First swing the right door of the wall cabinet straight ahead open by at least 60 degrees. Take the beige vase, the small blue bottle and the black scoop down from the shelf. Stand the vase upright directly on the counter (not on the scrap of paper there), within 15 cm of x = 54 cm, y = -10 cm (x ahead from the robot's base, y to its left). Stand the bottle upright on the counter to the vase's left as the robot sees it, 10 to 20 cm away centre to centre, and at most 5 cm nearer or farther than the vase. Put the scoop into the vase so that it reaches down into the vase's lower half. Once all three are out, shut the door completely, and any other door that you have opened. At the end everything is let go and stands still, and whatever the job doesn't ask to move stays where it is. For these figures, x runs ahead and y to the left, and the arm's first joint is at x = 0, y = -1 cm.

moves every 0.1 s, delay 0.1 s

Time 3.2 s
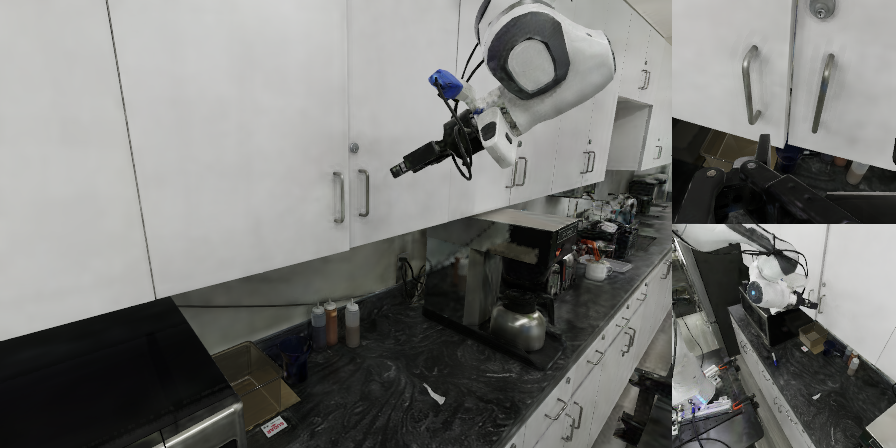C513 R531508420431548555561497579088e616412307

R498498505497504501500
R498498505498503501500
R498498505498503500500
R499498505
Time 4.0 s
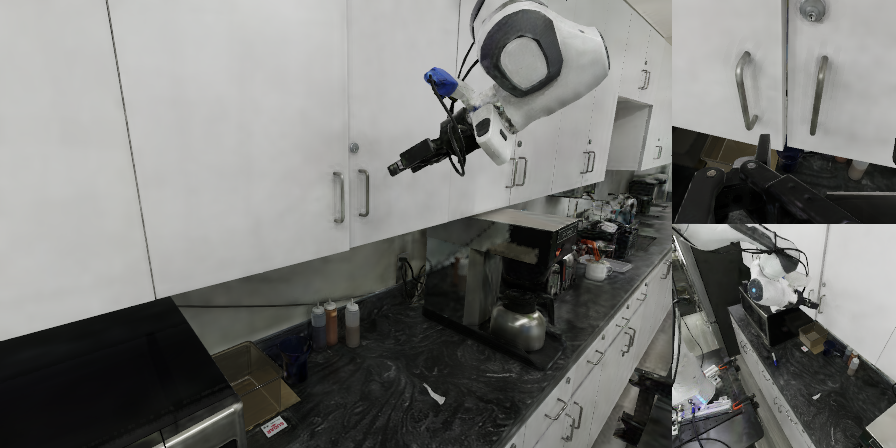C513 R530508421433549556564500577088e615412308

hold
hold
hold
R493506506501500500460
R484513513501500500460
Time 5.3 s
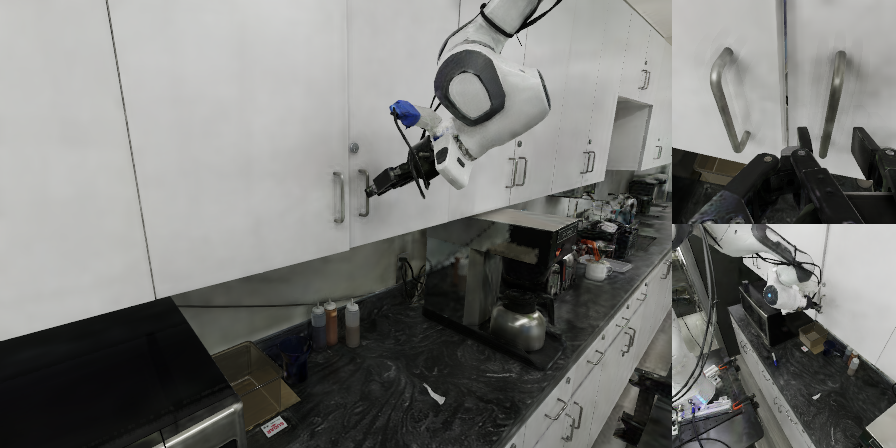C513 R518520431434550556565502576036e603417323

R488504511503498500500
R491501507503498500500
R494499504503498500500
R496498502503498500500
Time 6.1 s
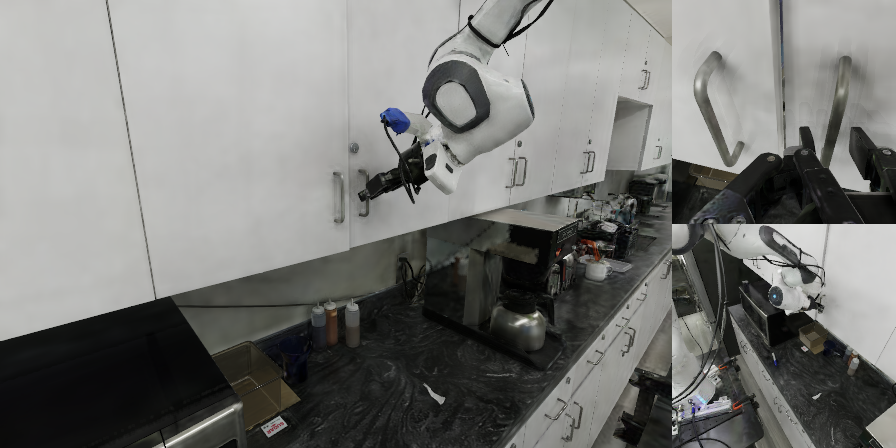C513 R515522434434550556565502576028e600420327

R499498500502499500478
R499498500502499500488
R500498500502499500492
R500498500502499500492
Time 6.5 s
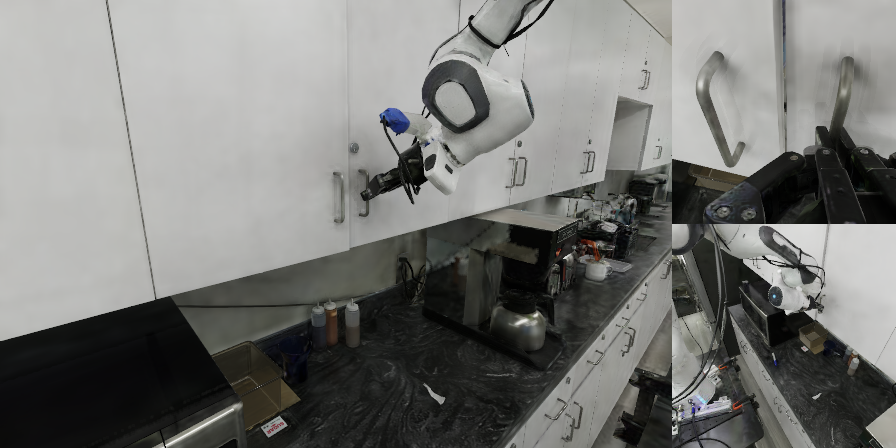C513 R515522434434550556565501576009e600420327

R500498500502499500492
R500498500
R500498500
R500498500
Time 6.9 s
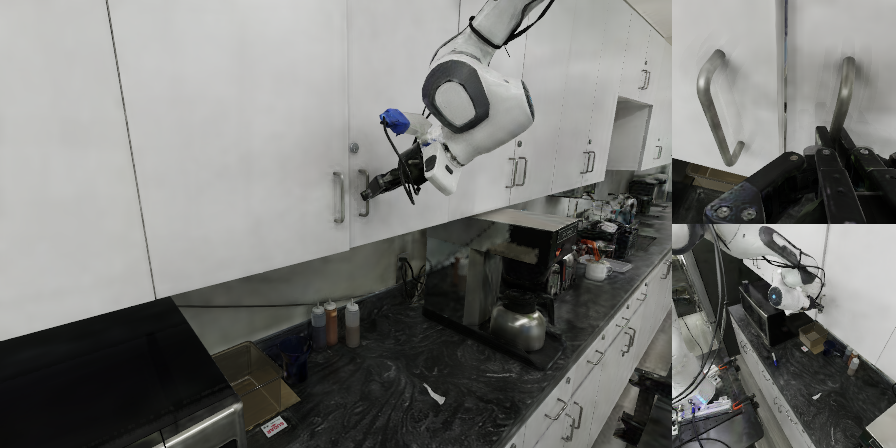C513 R515522434434549556564500576009e600420327

R500498500
R507497493500498501492
R514497485500497501492
R526497475500495501492
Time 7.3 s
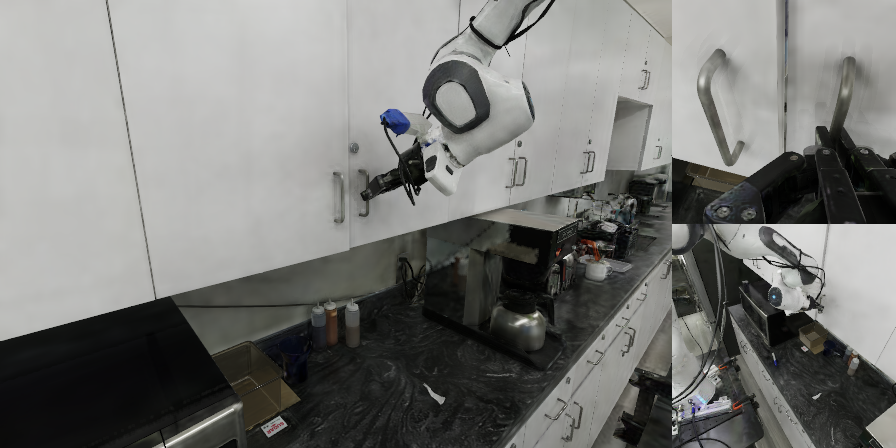C513 R515522434433549556564500577009e600419326

R536497466499493500492
R538497465499494500492
R544497463498494500492
R548497462497495500492
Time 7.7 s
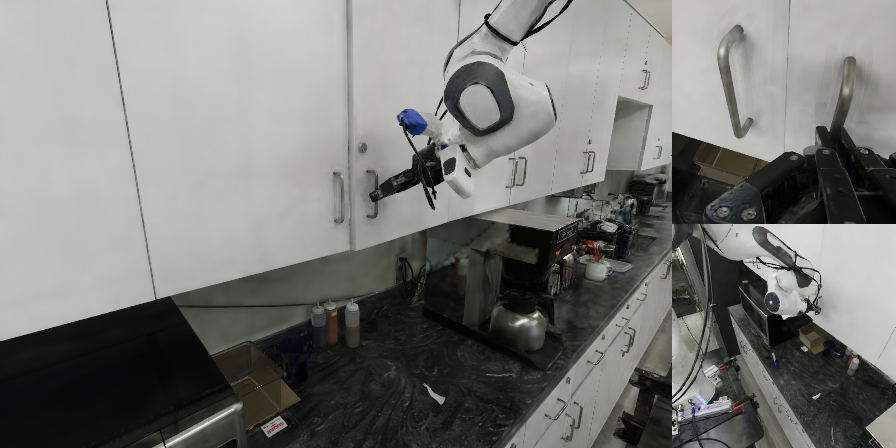C513 R520522429429547552558498581009e605417322

R549497463497495500492
R553497464497495500492
R556497465497495500492
R555497468496495500492
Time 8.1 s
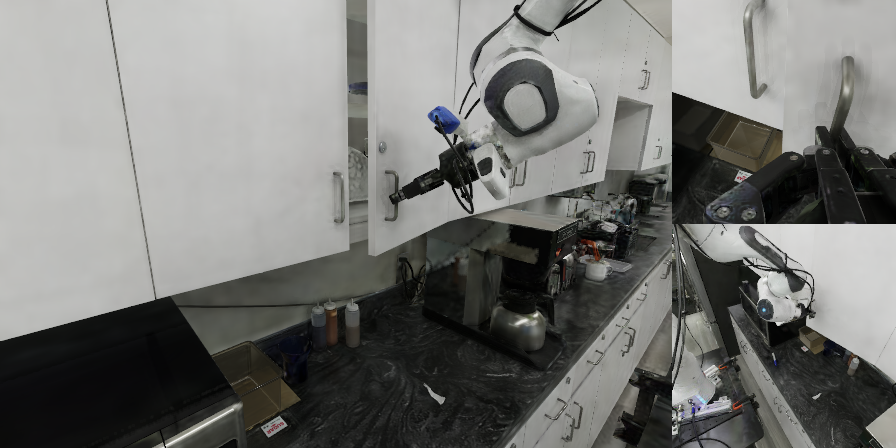C513 R530522420426548547552497585009e611414315

R558497470496496500492
R559497473497496500492
R558497475497497501492
R560497478497497501492
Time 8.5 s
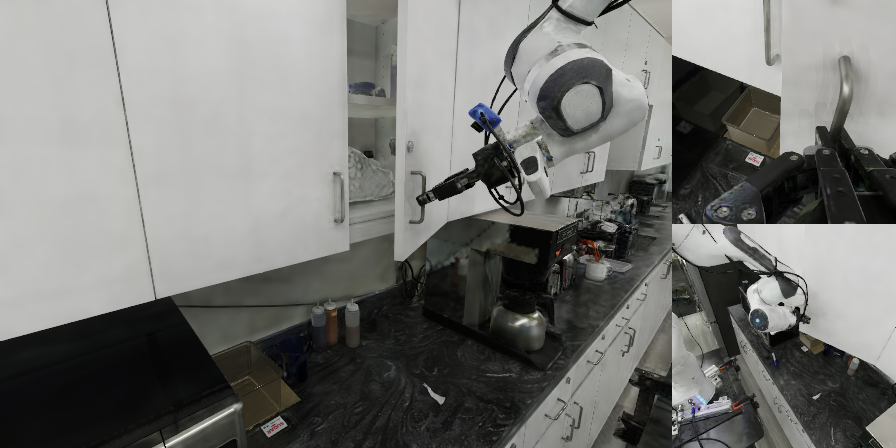C513 R543522413422548541545497589009e619412307

R561497481497497500492
R559497483497497500492
R560497486497497500492
R560497489497497500492
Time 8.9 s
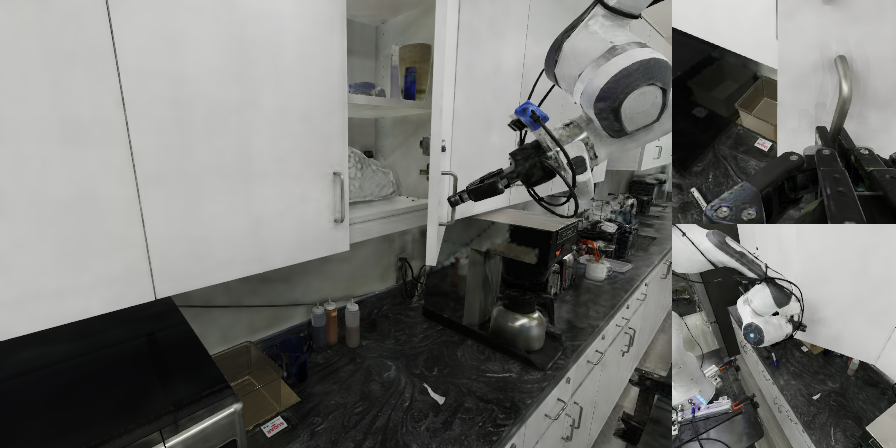C513 R556522407419548534538498592009e625412301

R558497491497498499492
R558497495497498499492
R558497497497498499492
R556497499497498499492
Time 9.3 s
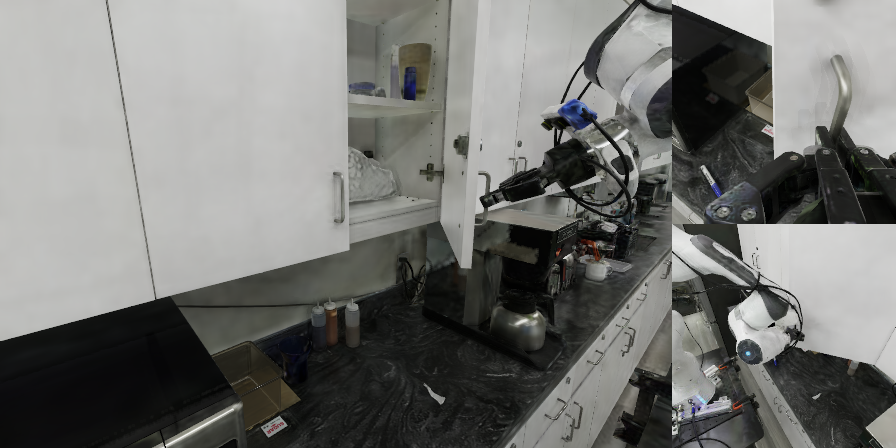C513 R571522404417547529531498595009e629412297

R556497502497497499492
R556497504497497499492
R552497506497496499492
R550497509497495500492
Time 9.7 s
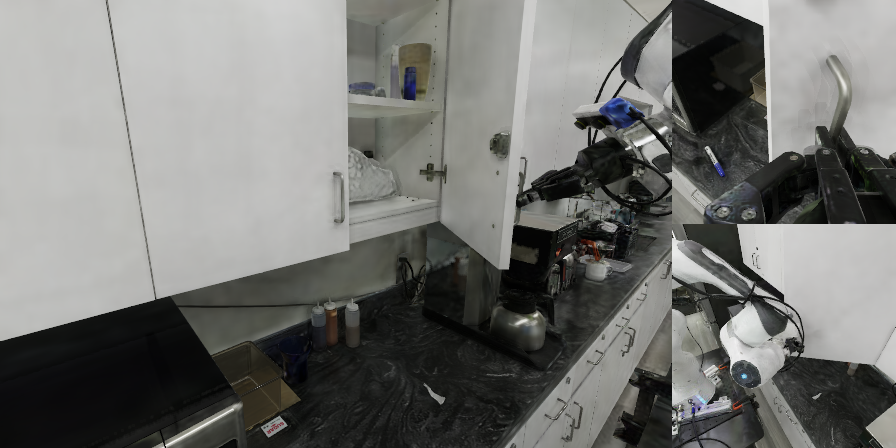C513 R586522403416548525527497596009e631412297

R550497511497494500492
R548497512497493500492
R549497515497493499492
R550497517498493499492
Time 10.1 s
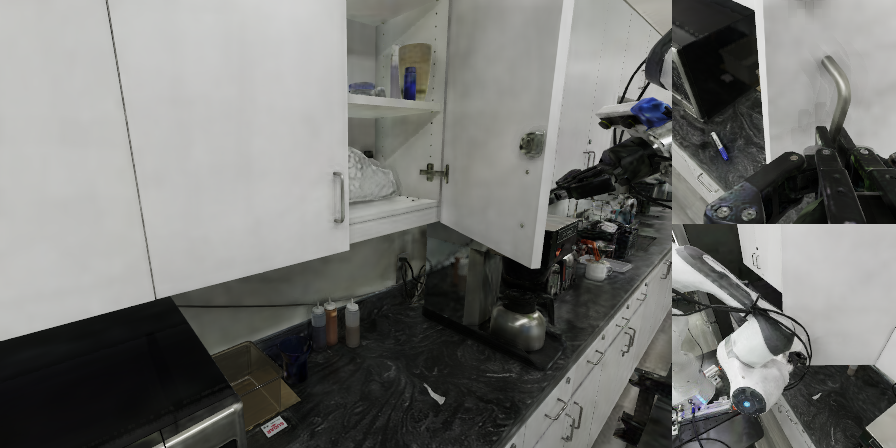C513 R599522405414548520522498598009e631412303

R549497518498493499492
R550497521498493499492
R551497524498492499492
R549498525497493499492
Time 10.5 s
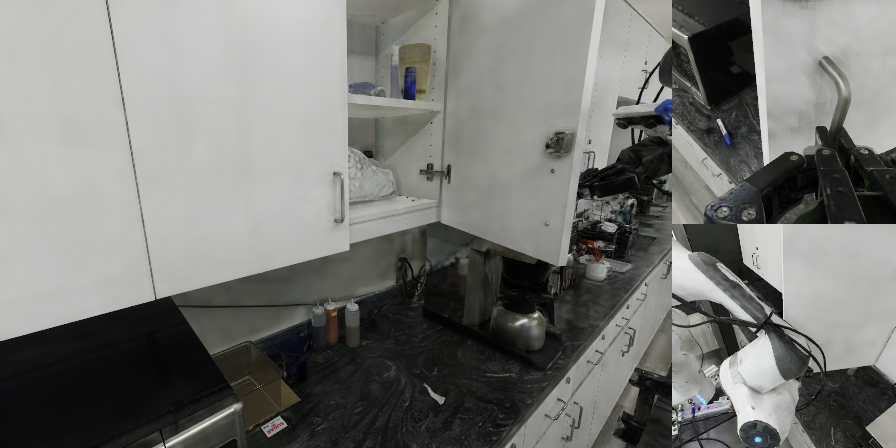C513 R612521408413548514515498599009e631414314

R548498528497492499492
R548498530497492499492
R545498531497492499492
R545498534497493498492
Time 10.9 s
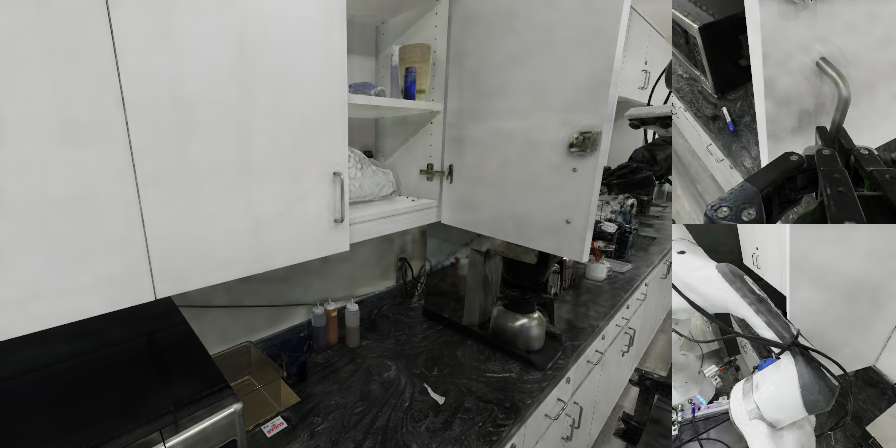C513 R625521414412547508508498600009e631418328

R545498536497492498492
R536498531497494498492
R531498530497494499492
R527498528497495499492
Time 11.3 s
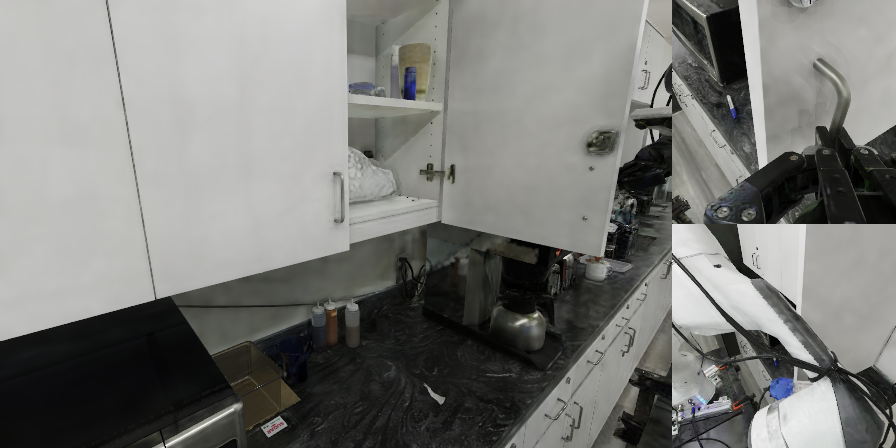C513 R636521421412548502502498600009e632424341

R519498522498496499492
R518498522498497500492
R516498521498497500492
R515498520498498500492
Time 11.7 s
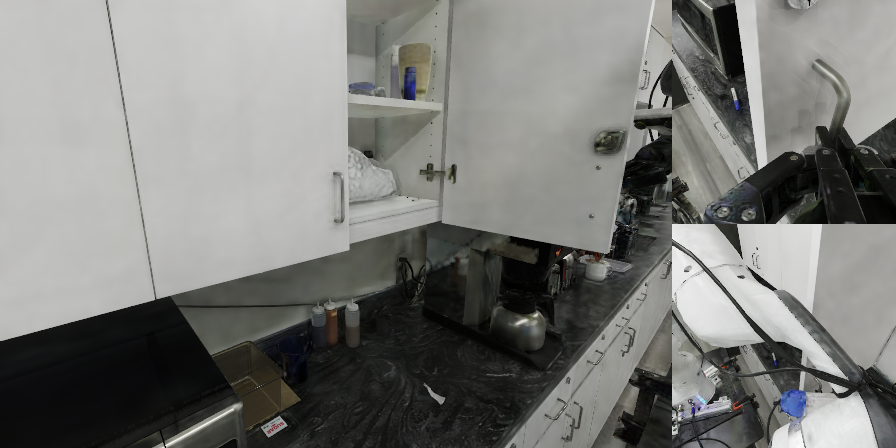C513 R642521426413549498497498600009e634429348

R512498518
R510498517498499500492
R509498516
R509498515
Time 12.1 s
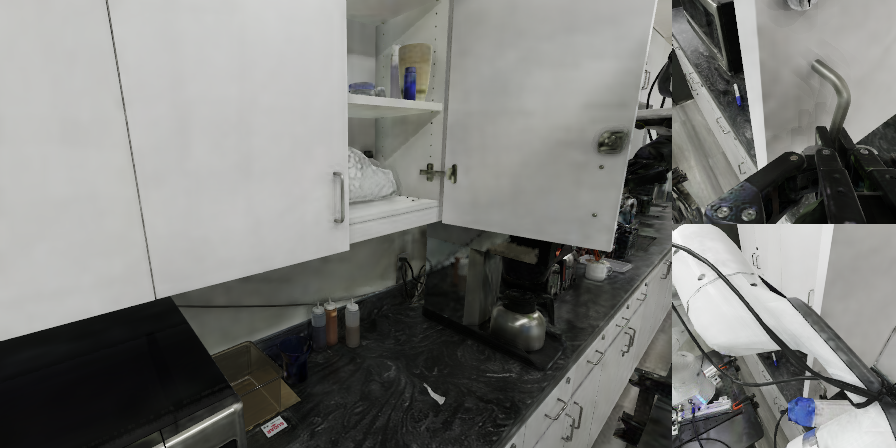C513 R645521429413549496494498600009e636433352

R509498516498500501492
R507498514
R506498513
R505498512498500501492
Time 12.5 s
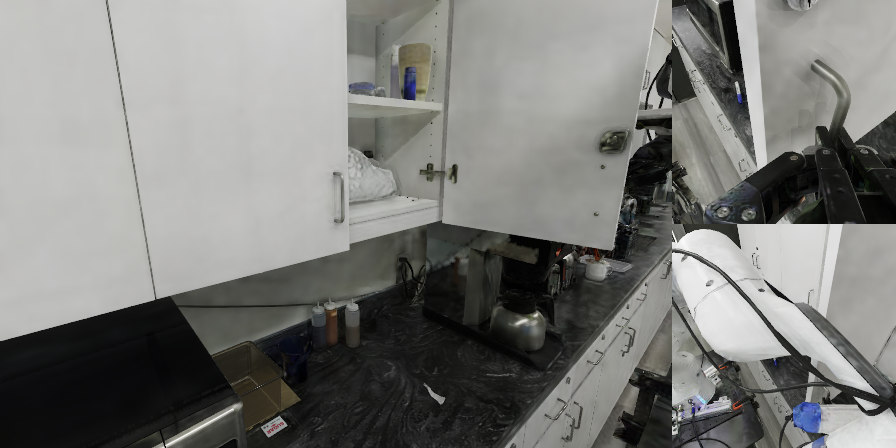C513 R647522431413549494492498600009e637435354

R504498510
R503498509
R502498508
R501498507497502501492
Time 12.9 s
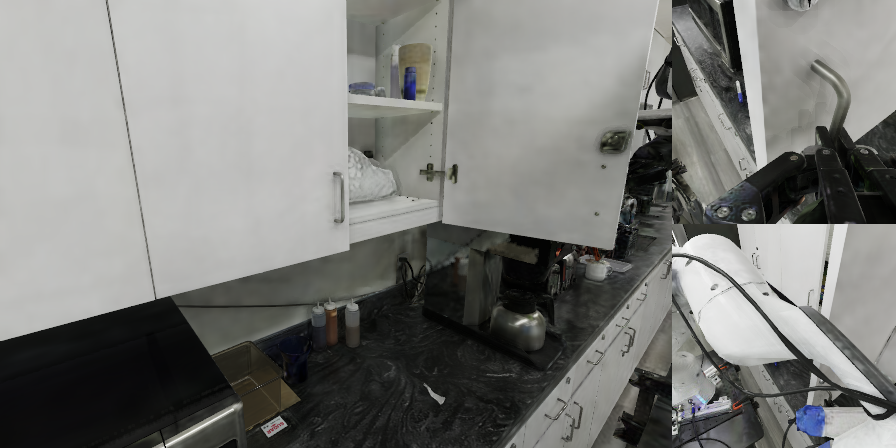C513 R648522432413549493491498600009e638437356

R500498506497502500492
R499498505497502500492
R498498504
R497498503
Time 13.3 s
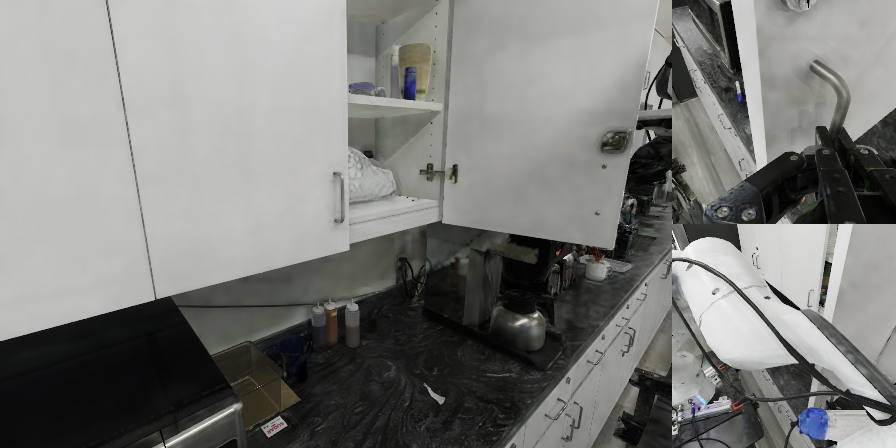C513 R649522433413549493492499600008e639438356

R497498502
R496498502
R496498501
R496498501
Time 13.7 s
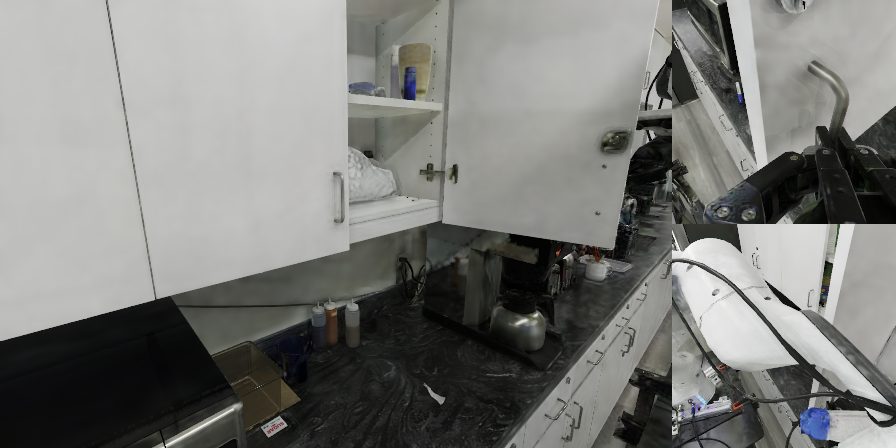C513 R649521433413549494493500600008e640438356

R496498501
R496498501
R496498501
R496498501
R498499501
R500500500
R500500500500500500518
R500500500500500500518
R500500500501500500517
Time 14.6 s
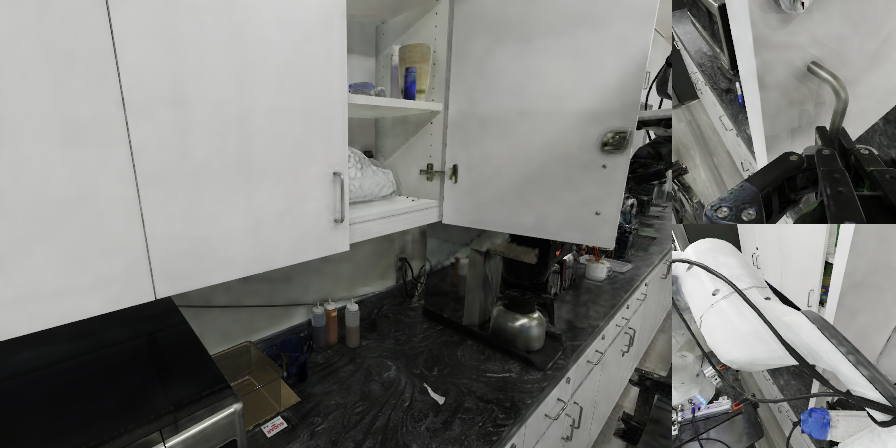C513 R649521434413548494493500600014e640438357

R503503495500499499507
R506506492
R506506491
R506506491
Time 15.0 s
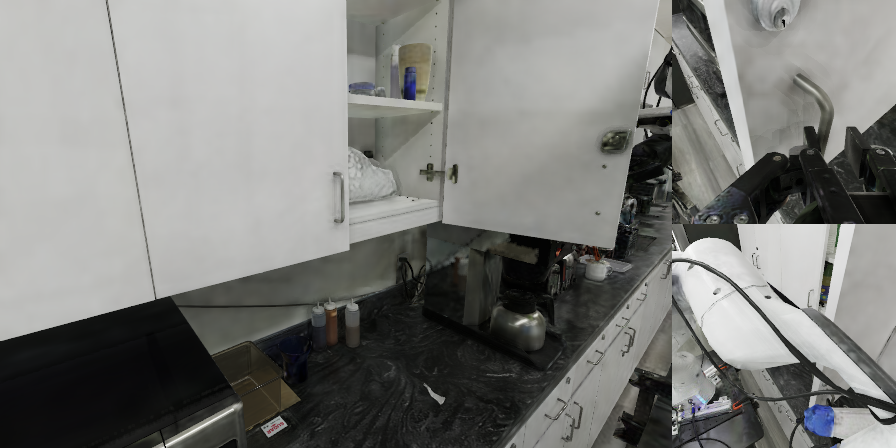C513 R648520435412548495494500600026e640438357

R505506492
R503504493
R501503495
R499502496
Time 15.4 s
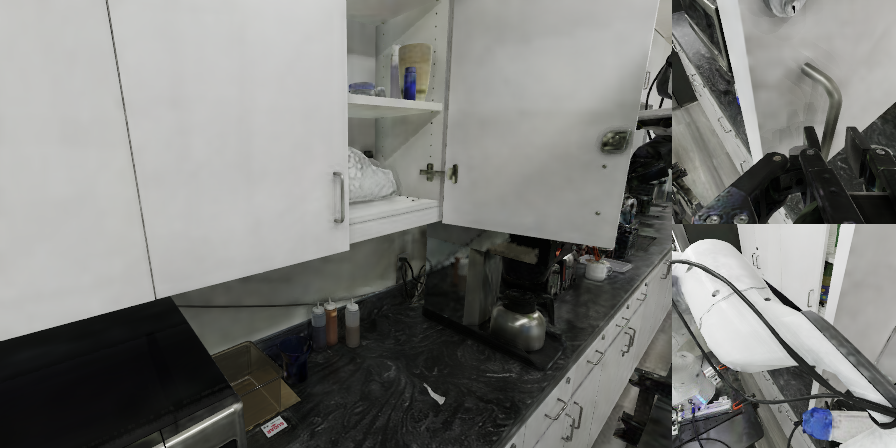C513 R649521434413549494494501600026e640438357

R509495499
R519489501
R527486490501499497500
R533485480501499493500
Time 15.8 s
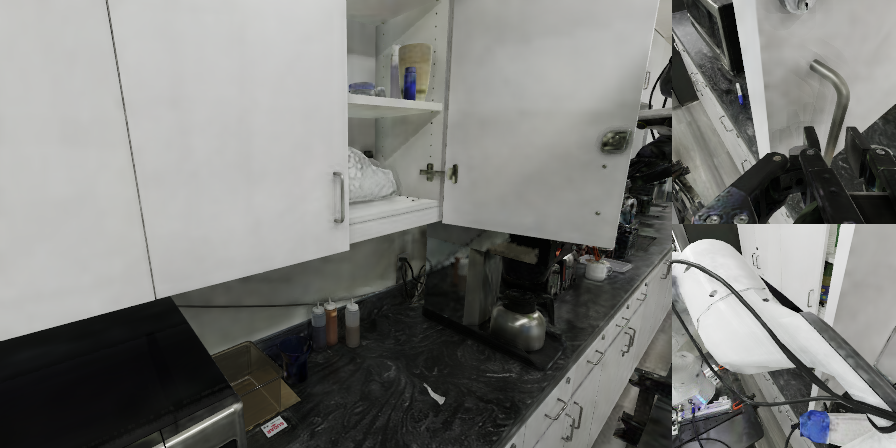C513 R651520432413549494493501600026e640438356

R529488478501499492500
R517487470502499491500
R506486463502500490500
R499488456503501489500
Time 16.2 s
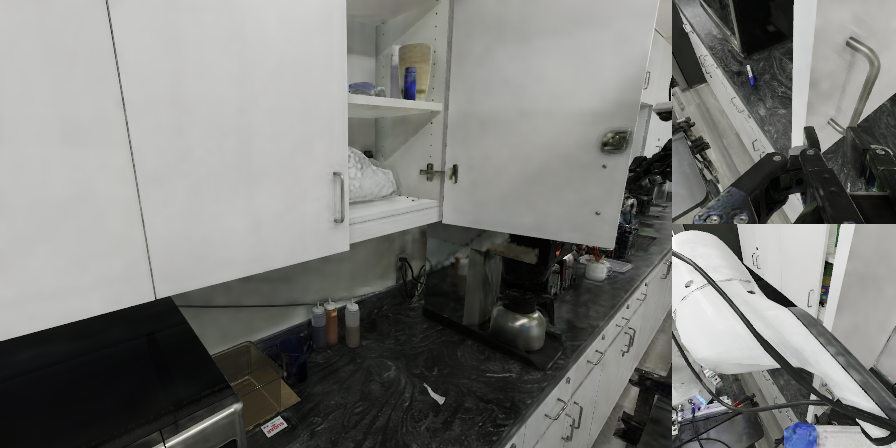C513 R661518424417555492491502600026e641435353

R493490465504502491500
R485486465504503493500
R480484463504504493500
R477483459503504493500
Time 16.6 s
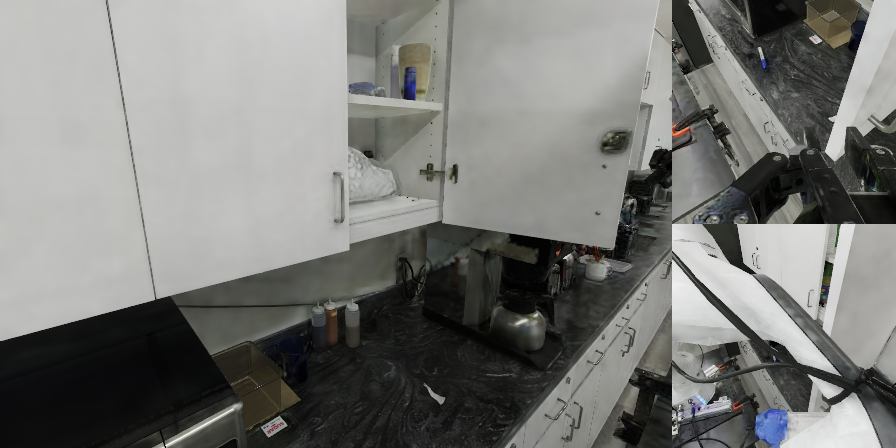C513 R662516413423563492491502600026e637426343

R479484468503505494500
R473480470503506496500
R469477472502508497500
R465475470502508497500
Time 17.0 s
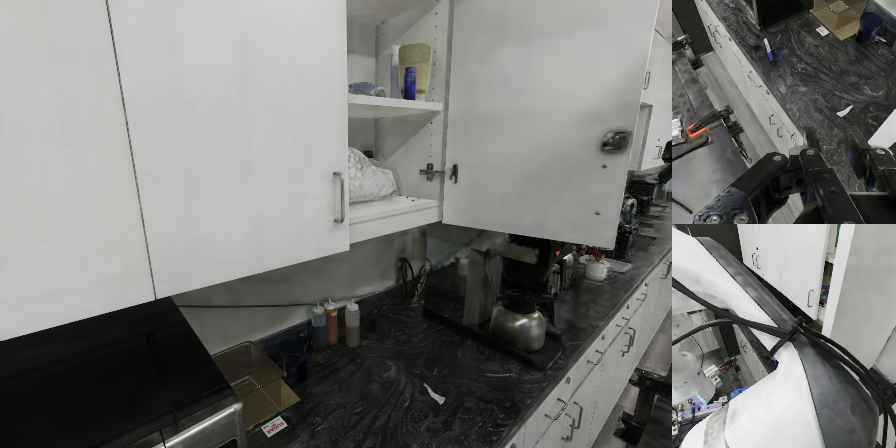C513 R657512403426567493492501600026e635418327

R469478476502507498500
R460471473502509499500
R451465470502510500500
R441459468502512501500
